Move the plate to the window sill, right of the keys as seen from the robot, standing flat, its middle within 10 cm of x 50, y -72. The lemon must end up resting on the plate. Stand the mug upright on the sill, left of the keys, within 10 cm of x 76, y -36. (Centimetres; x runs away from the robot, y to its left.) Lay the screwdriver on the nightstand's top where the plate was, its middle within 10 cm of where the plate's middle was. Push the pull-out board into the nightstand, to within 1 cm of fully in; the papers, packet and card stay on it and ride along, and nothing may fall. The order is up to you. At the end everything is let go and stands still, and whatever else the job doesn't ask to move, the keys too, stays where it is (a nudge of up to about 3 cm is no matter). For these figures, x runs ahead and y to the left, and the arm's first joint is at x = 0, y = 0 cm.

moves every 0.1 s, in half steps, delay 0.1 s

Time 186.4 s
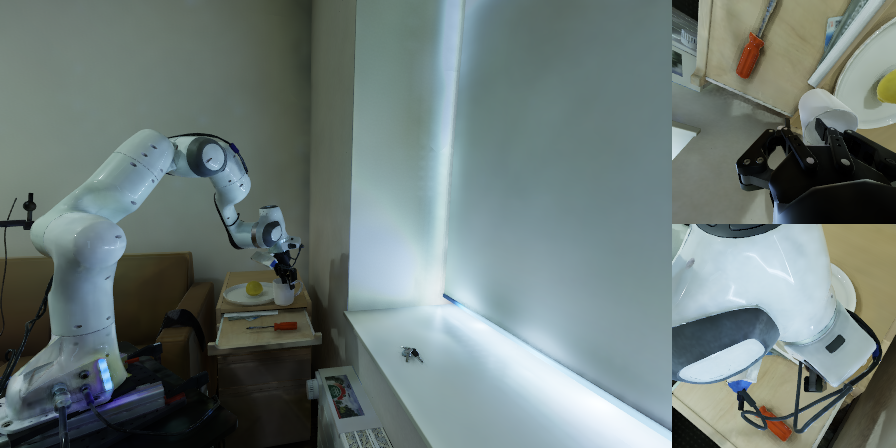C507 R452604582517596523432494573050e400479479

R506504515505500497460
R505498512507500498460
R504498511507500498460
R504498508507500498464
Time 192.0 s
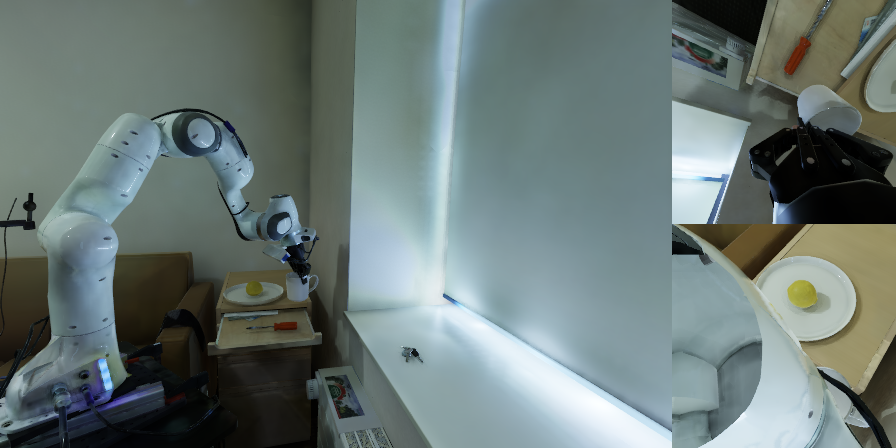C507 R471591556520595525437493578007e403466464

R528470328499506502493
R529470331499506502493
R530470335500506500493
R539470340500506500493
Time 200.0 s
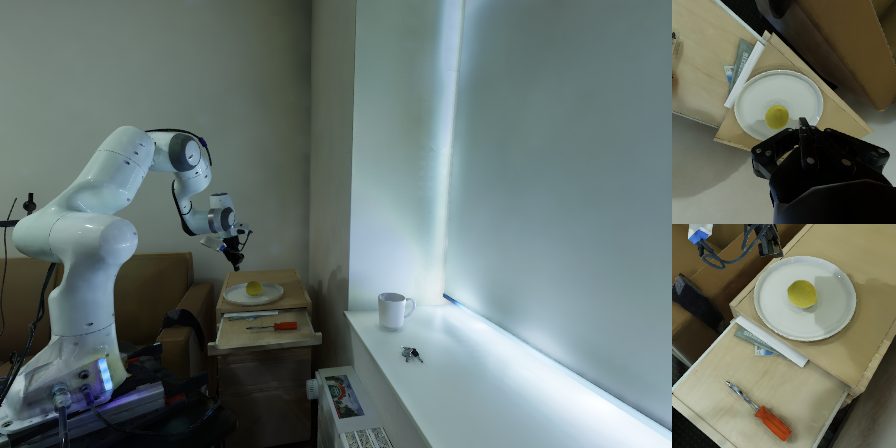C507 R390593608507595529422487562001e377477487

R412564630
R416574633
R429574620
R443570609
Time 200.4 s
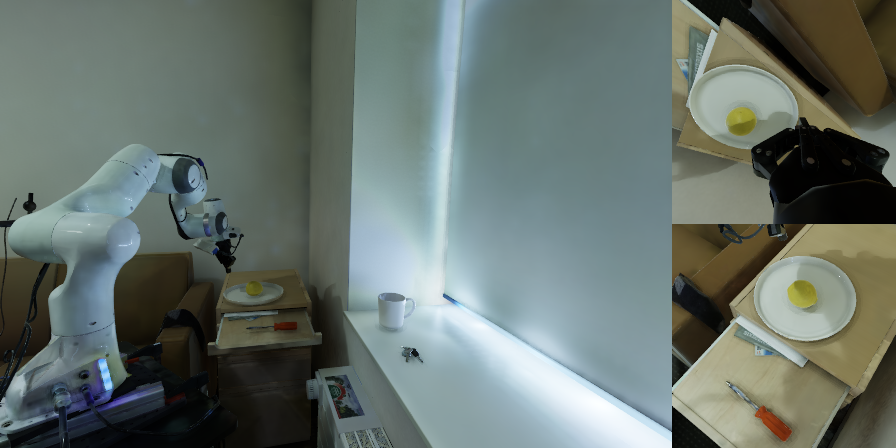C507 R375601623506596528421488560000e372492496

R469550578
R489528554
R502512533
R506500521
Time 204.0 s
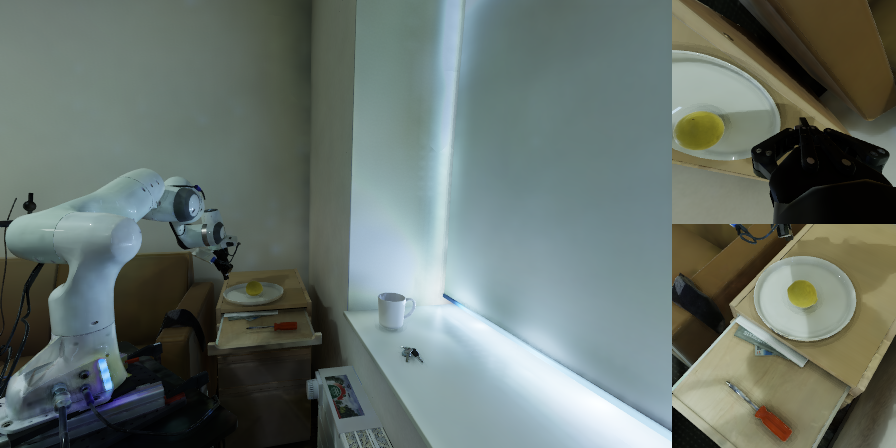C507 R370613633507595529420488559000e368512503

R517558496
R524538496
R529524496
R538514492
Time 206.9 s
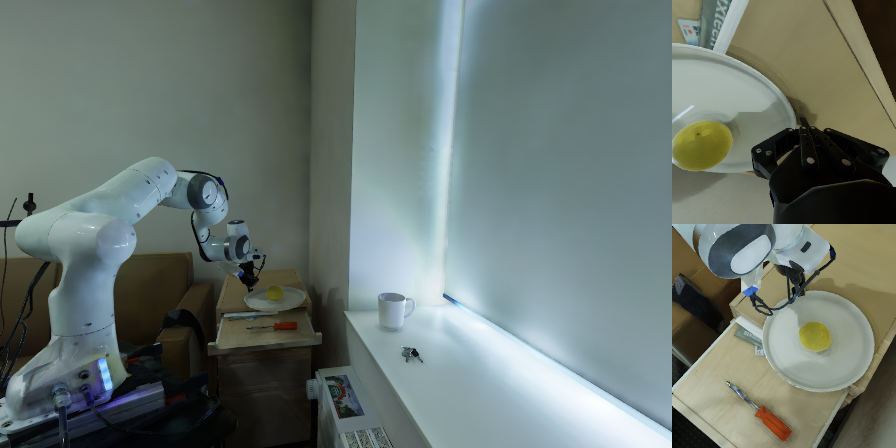C507 R403621616507595530420487559000e385501497

R502410486498508499514
R513386459494518498506
R540408414491532498513
R564438376488544495505
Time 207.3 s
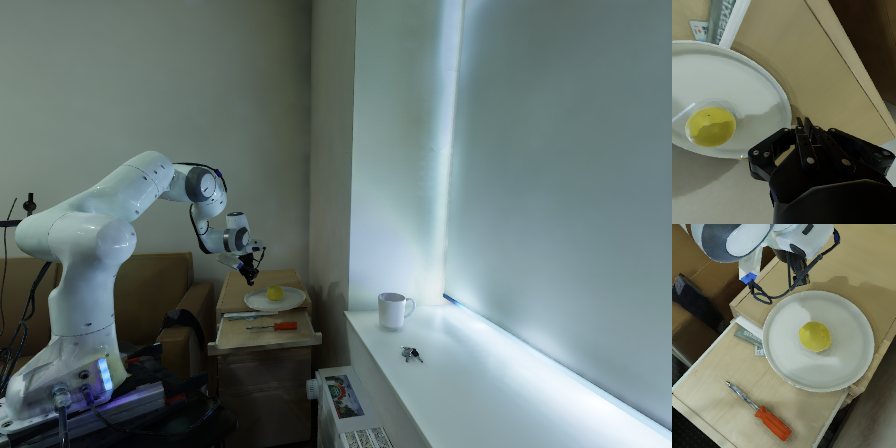C507 R404611617508595531422486561010e384494495

R580470351488552495517
R585488342488556495510
R582490345491558495517
R580488351494558495510
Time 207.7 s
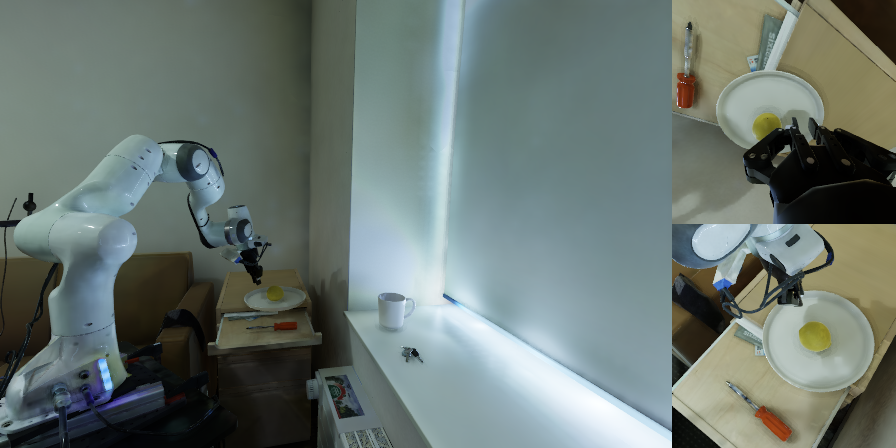C507 R416606598516596522437493577028e383481489

R578484357497558495518
R577482361498556496510
R576488365498554496516
R576494368498552496508
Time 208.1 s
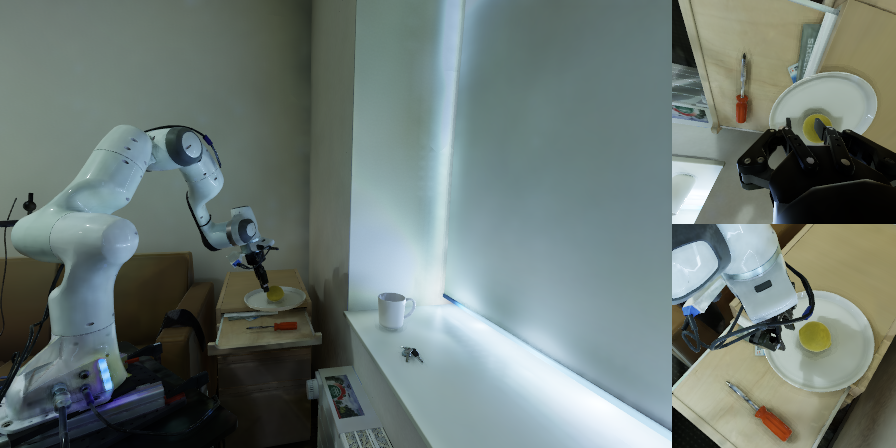C507 R430606576523597511460499592048e381473483

R575514375501542496511
R573534384501536496505
R561546405504524495500
R551552426505516497500
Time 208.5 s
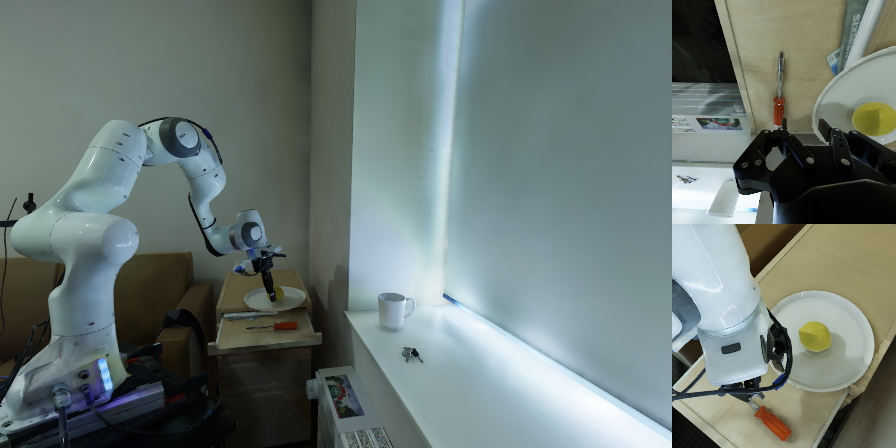C507 R442609556526597503479502598060e382469480

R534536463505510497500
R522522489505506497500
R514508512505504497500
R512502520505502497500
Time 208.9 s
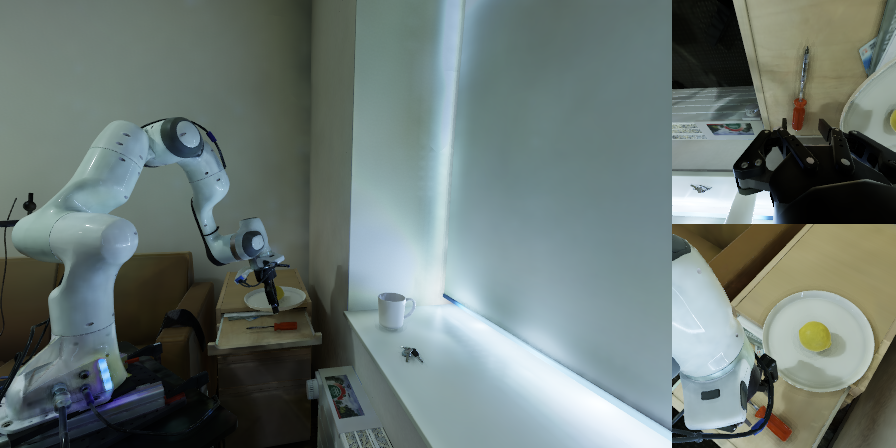C507 R446615546526597502483502599060e384470479

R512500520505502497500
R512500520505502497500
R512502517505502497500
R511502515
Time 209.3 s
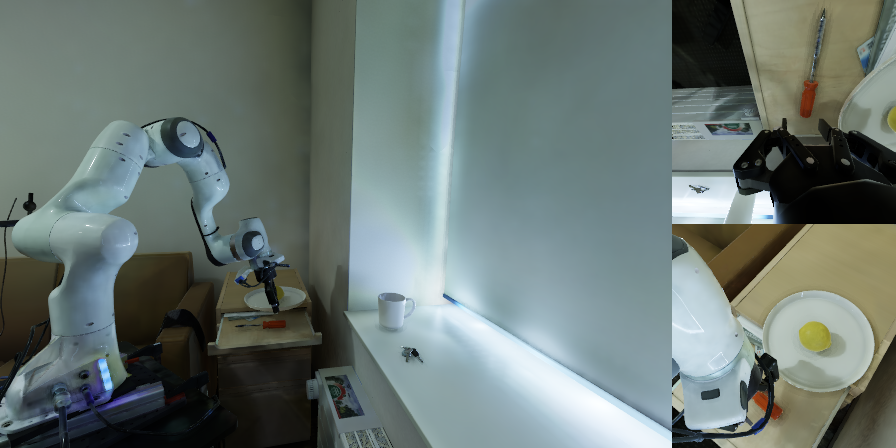C507 R446614547526597504483501599060e384470479

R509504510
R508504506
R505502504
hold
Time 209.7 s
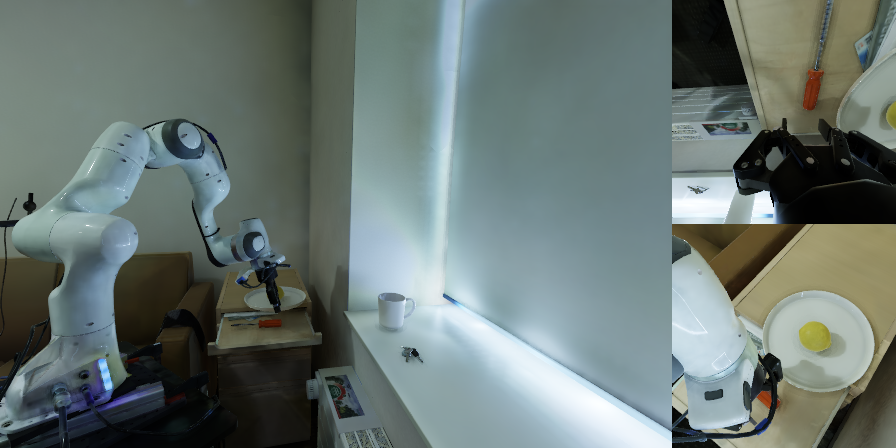C507 R447615548527596505484500599060e385471480

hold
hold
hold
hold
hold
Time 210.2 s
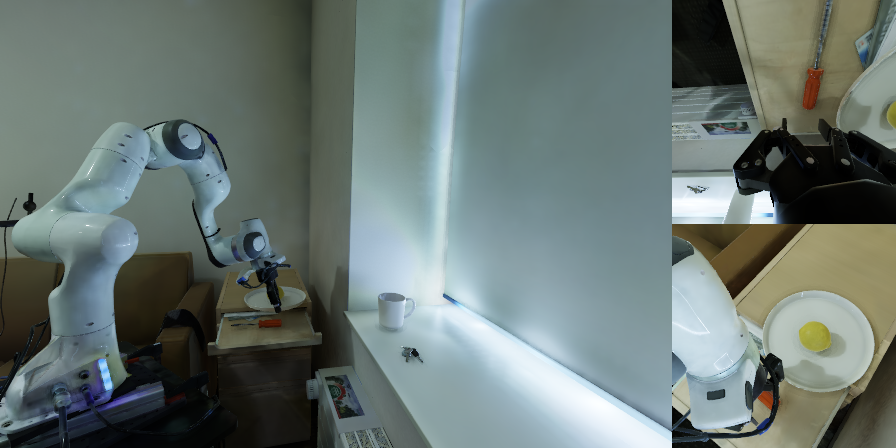C507 R447615549527596505484500599060e385471481

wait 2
R473504501513500503500
R446510505527500505500
R425524505538500508493
R411536501544500510493
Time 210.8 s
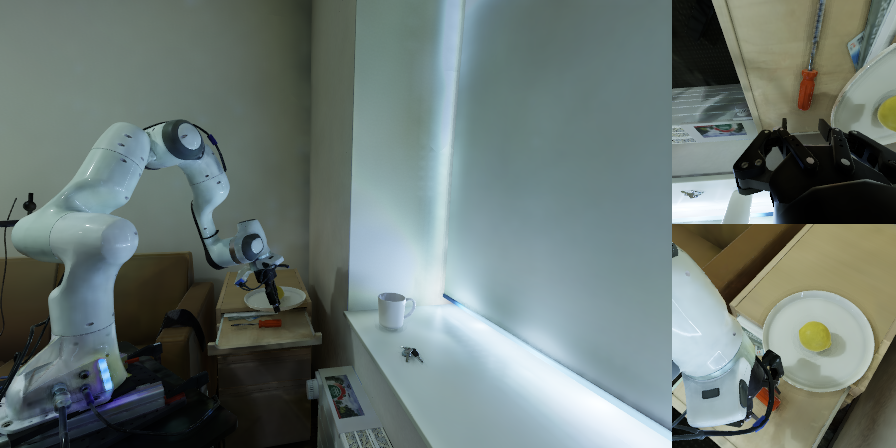C507 R445616551527595512483492598059e385471481

R435550503534502510495
R468564507522502508500
R495564512511504506500
R512560517506504502500
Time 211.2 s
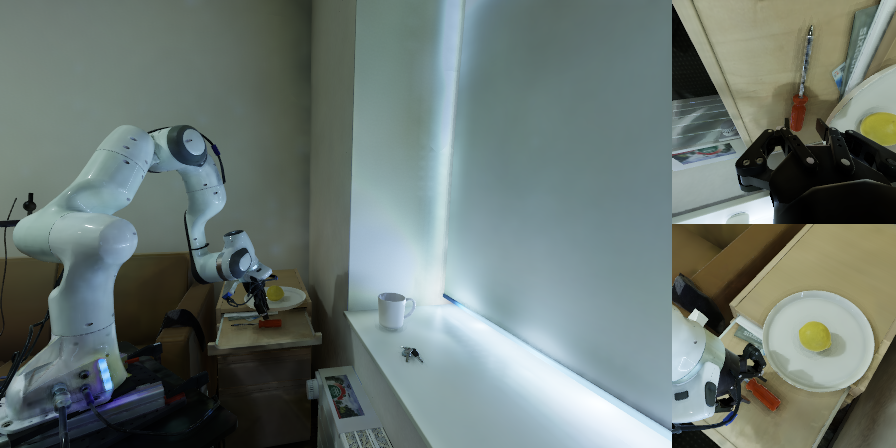C507 R435623551524593527483477596052e386475483

R516550524
R515544526
R511530522
R507520516
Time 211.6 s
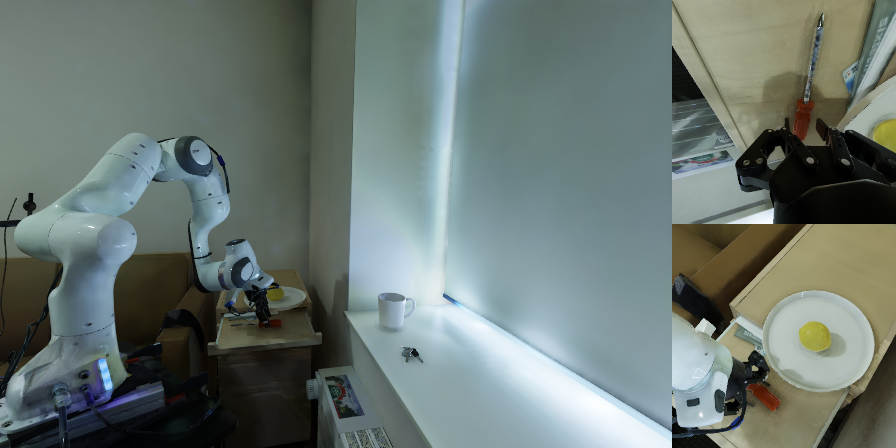C507 R436629553524593527483476596052e388480487

R504510511
R502504510
R501502508505502504460
R502502507503502503460
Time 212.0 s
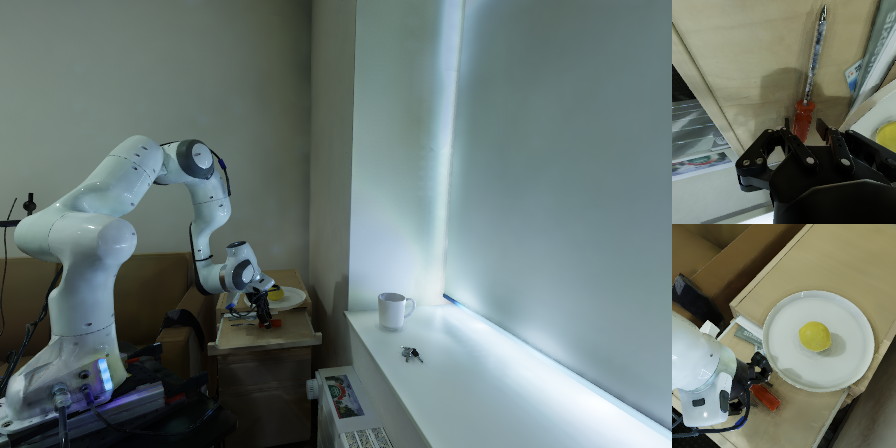C507 R437631554524593528483476596051e388482488

R502502504503502503460
R503502503502500501462
R500502503500498500471
R500502500500496500471
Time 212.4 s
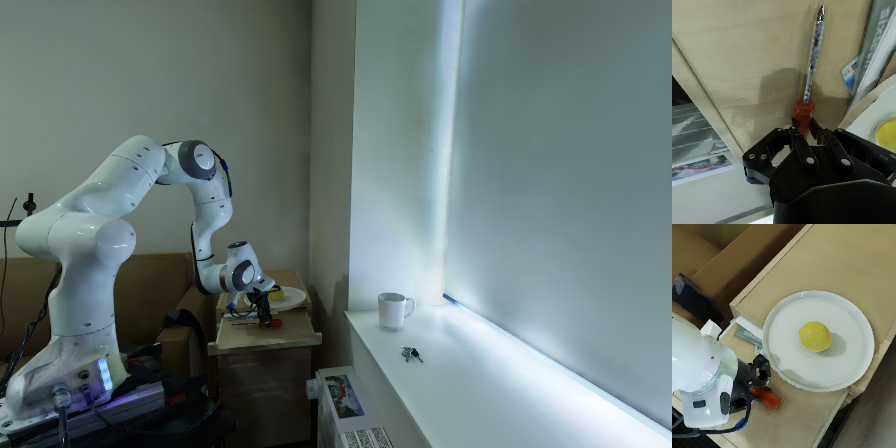C507 R437631554523593529486474595029e390483487

R500502500498498499471
hold
hold
hold
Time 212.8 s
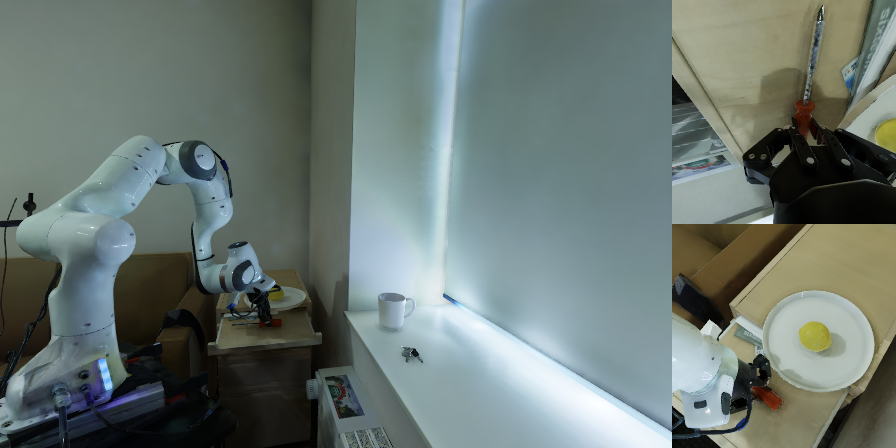C507 R437631555523593529485474595029e390482487

hold
R500482497
R499462494
R499432492
R500404487
R498388480
R496382471
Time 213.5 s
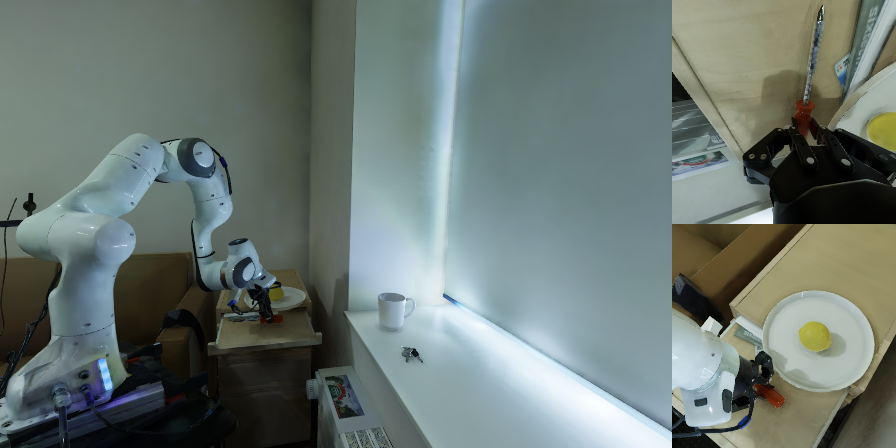C507 R438628556524592530484473595029e390481486

R491408467
R487436466495500503490
R486462467495500503490
R487476471
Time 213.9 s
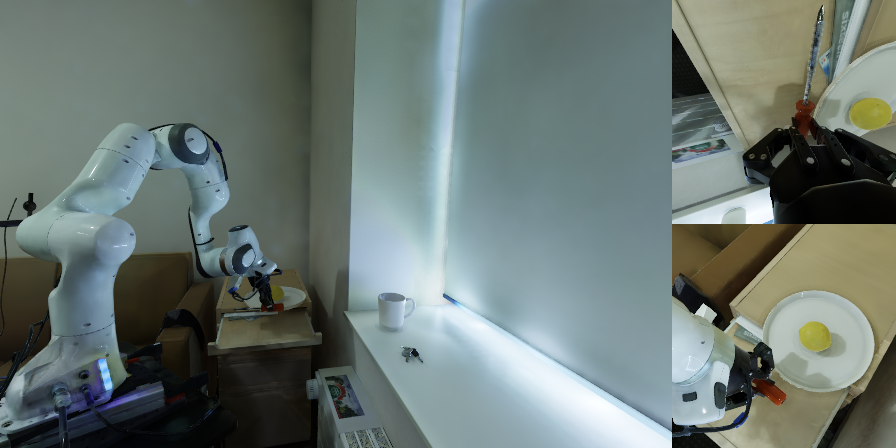C507 R439616556524592531484473595029e388472480

R489482475
R491480477
R491480482
R495480488
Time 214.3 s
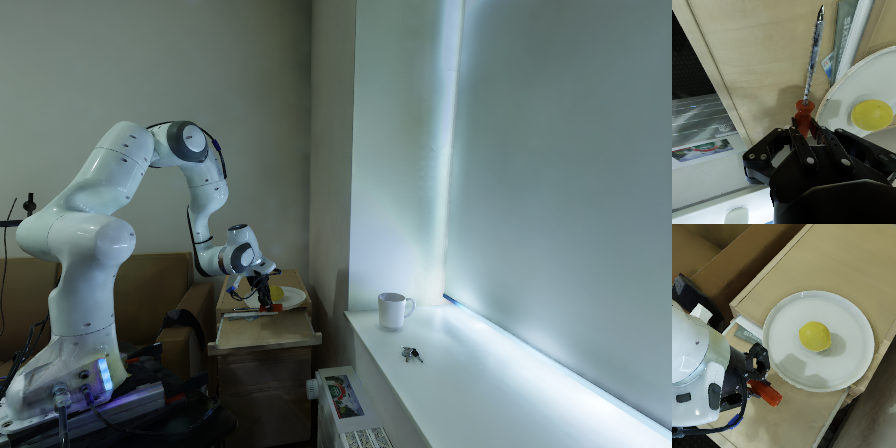C507 R438615554524593529484474595029e388471479

R496486492
R500494497
hold
R502506501
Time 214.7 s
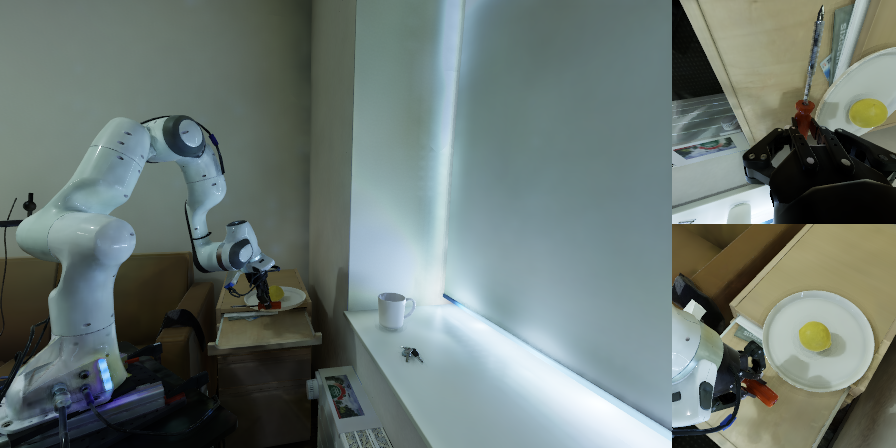C507 R437612552523593529485474595029e387468476

R503508503
R502506504
R503506505
R505506504
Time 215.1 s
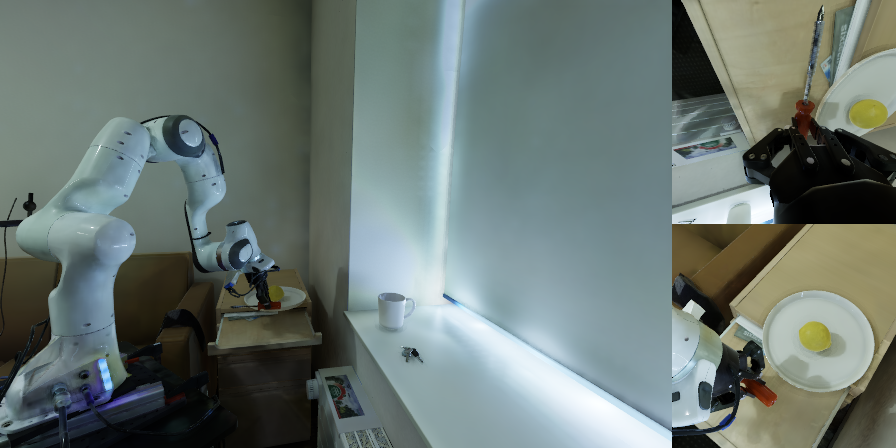C507 R437613552523593528484475595029e387468476

R505506504
R505506504
R503506505
R502504507
R502504507
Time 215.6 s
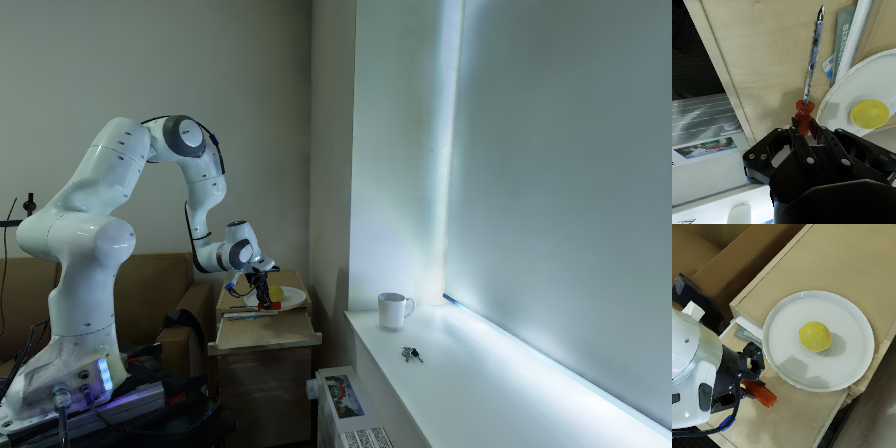C507 R437613552523593528484475596029e387468476

R502502507
R502500507
R501500506
hold
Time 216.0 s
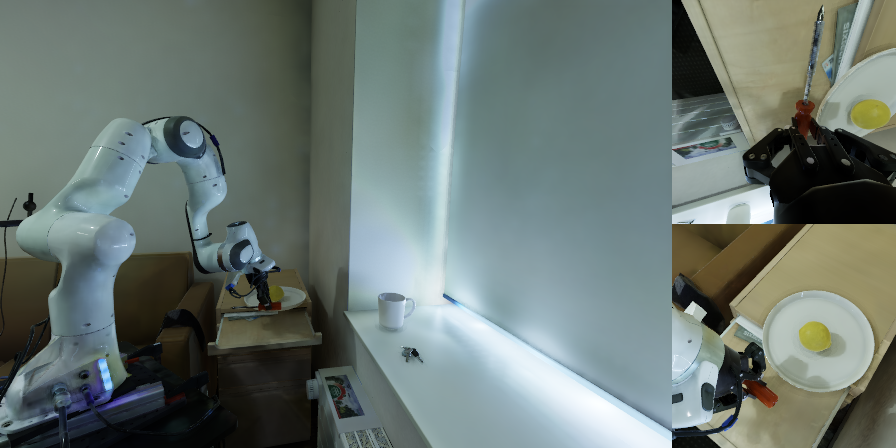C507 R437613552523593528484475596029e387468477

hold
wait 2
R475494518498492499490
R449488536497482497490
R414478559494470495490
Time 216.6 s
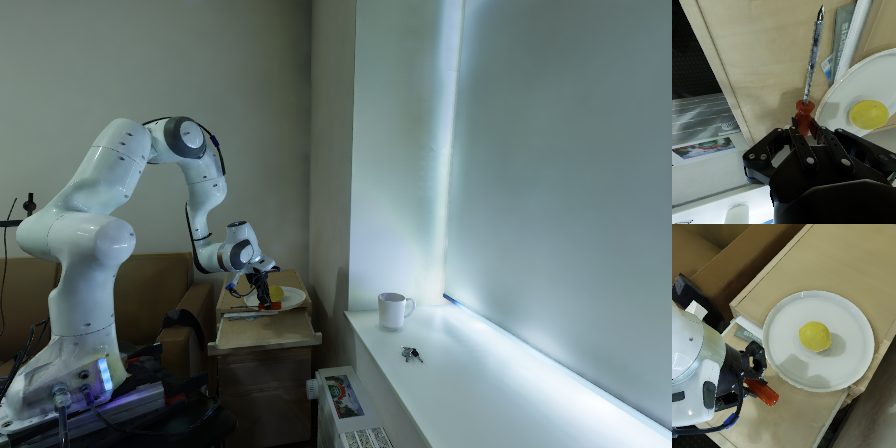C507 R436613553523593529483475595029e386469477

R390472575491460492490
R378468581488454493490
R378464581485452490490
R390464585483450489490
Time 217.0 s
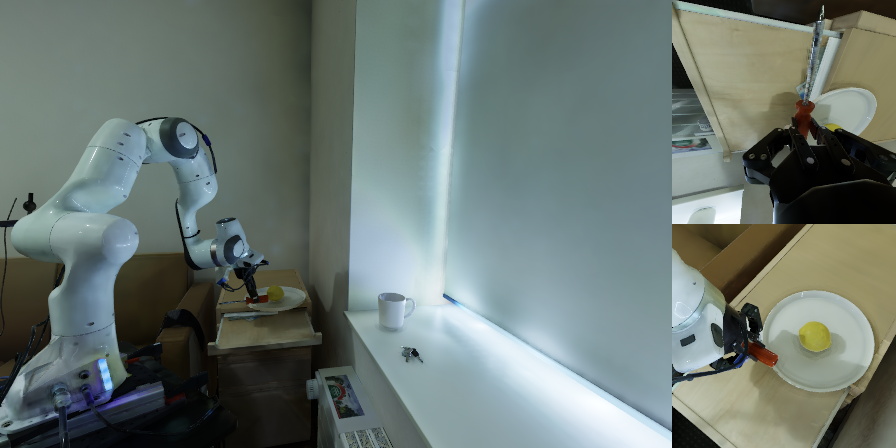C507 R420611566519593532465477591029e380468479

R399464590483448489490
R415470606485446487490
R430478619485444487490
R457496633485444487490
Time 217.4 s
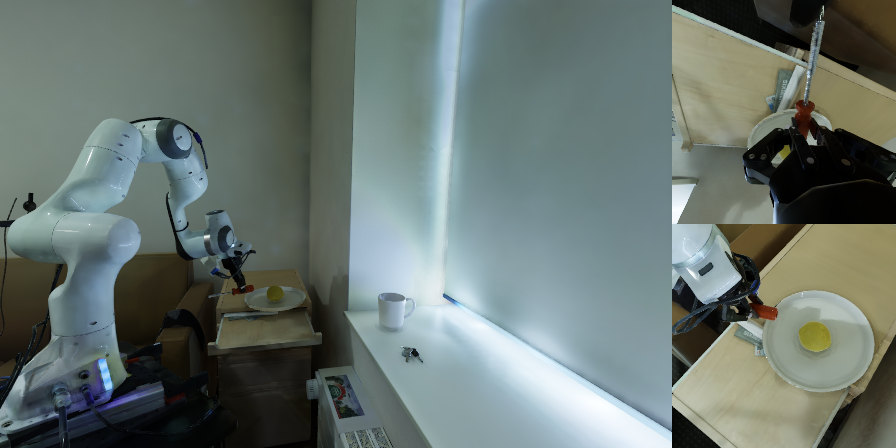C507 R403606580516594531442483580029e375469481

R475512646485444487490
R501526655485446487490
R516536662485446490490
R524540665485448490490
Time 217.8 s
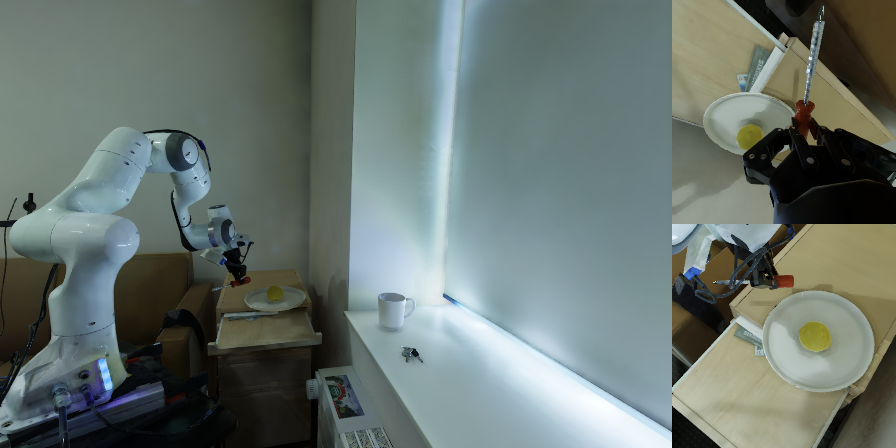C507 R397604600513595529422491562029e377478487

R525542670486448491490
R521554653489456491490
R515566635492464494490
R511568605498476496490
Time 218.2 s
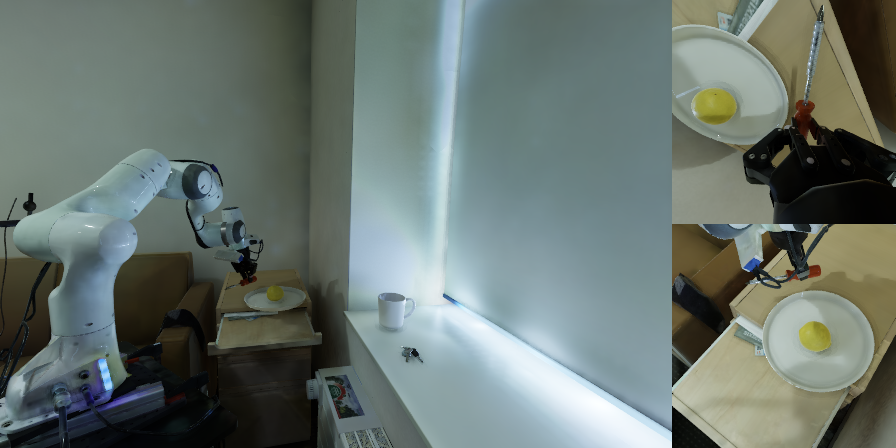C507 R400610619511596525410499544028e382497497

R506566580500486497490
R503552552501492498490
R497542531498492499490
R491526521498492499490
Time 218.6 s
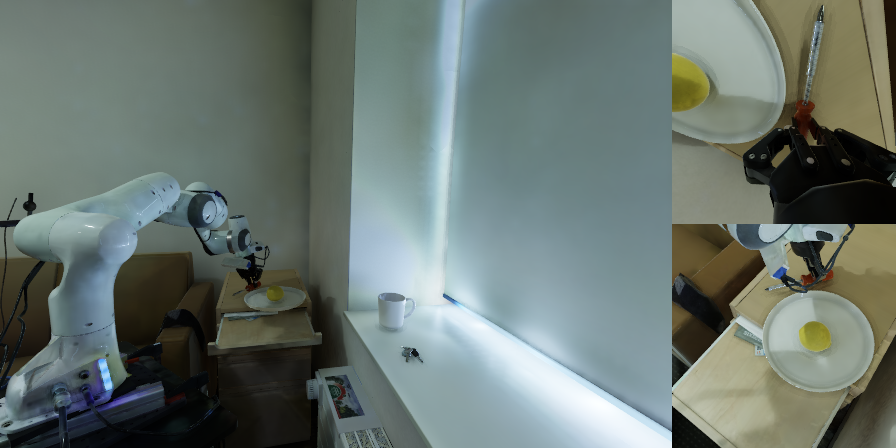C507 R403620629510596526408499539028e382516501

R487510513496492499490
R500500500500500500490
R500500500
hold
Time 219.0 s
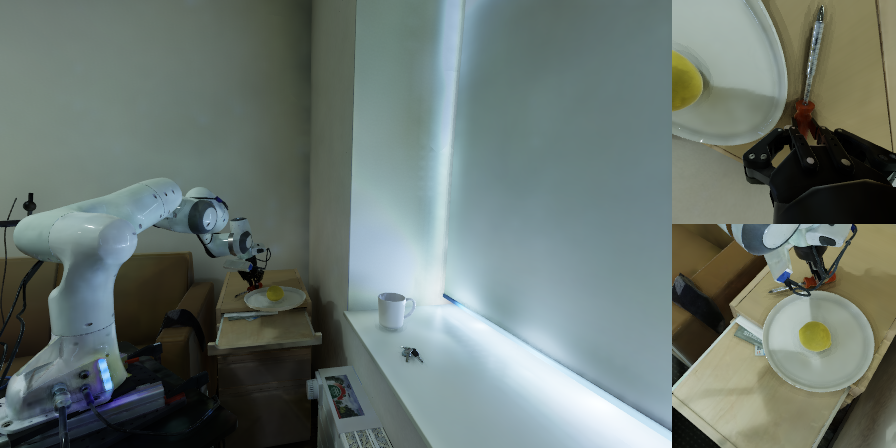C507 R404621630511596527408499539028e382520501

R496500499
R490500499
R487500500
R487500500
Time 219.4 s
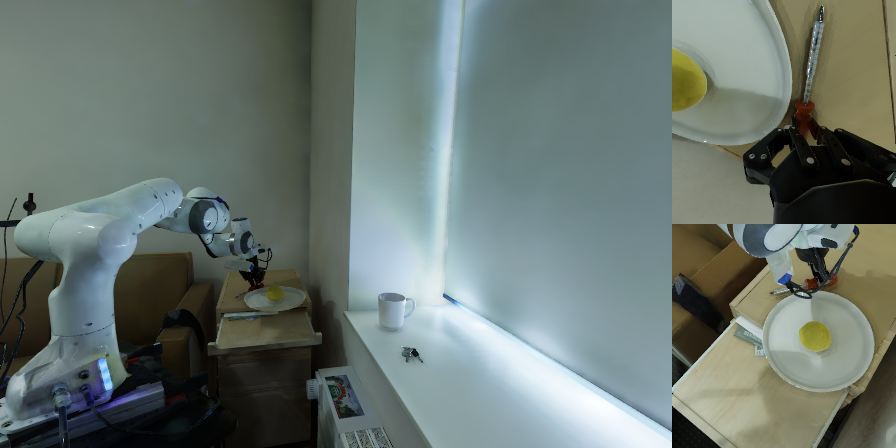C507 R405621630511596527408499540028e383520501

R488500498
R491502498
R497500497
hold
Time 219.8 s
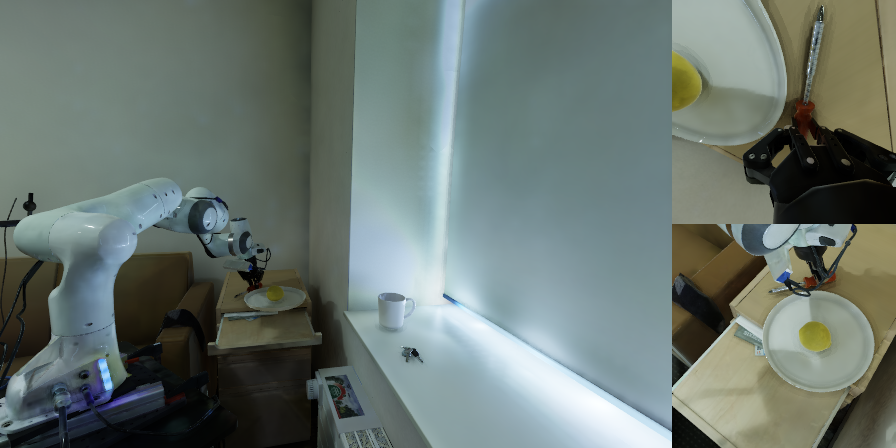C507 R404621630510596527408499539028e382520501

R503500497
R504500495
R497502497498500499515
R492504501498500499515
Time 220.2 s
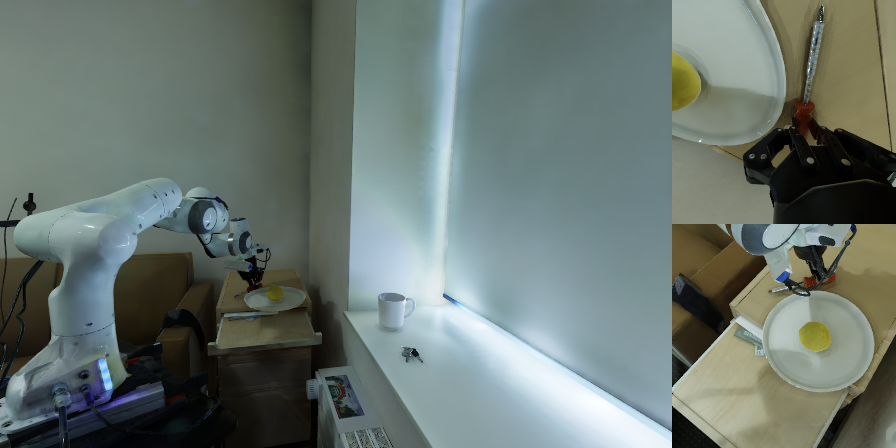C507 R404621630510596527408499539028e382520502

R486504501498500499515
R482506503498500499508
R486506501
R494506501
